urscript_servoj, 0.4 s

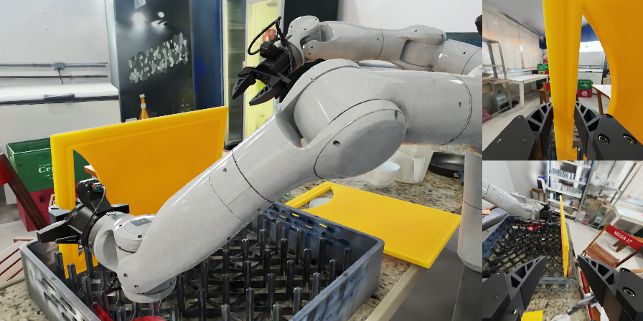R joints 16 -78 -9 -62 78 22 42, 518 187 317, 12 84 -53, 99 -4 16, 56. L joints 165 23 -106 -56 -138 -41 -34, 569 617 167, 100 0 -2, 0 -100 -1, 33. Camera -83 866 460, 64 -71 -31, -74 -67 1
servoj([0.2811, -1.3574, -0.1648, -1.0904, 1.3571, 0.3891, 0.7349]) # right
rq_move(96) # right
servoj([2.8771, 0.4008, -1.8532, -0.9788, -2.4072, -0.7074, -0.5925]) # left
rq_move(162) # left

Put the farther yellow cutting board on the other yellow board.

servoj([0.2984, -1.4671, -0.1852, -0.9173, 1.3195, 0.3596, 0.8311]) # right
servoj([2.8817, 0.4026, -1.8547, -0.9754, -2.4105, -0.7091, -0.5951]) # left
rq_move(255) # left
